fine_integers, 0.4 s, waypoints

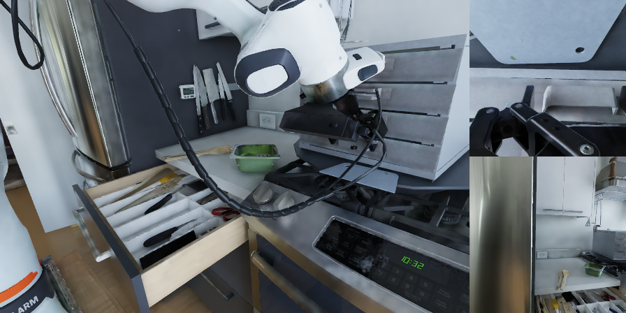R 619 -318 160, 59 -11 -80, 16 99 -2, 88. Camera 60 -500 339, 66 67 -33, 69 -72 -7
61936,-31797,16005,1859,24893,-931,8787

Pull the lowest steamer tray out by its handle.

62713,-31238,16141,1906,24912,-709,8769
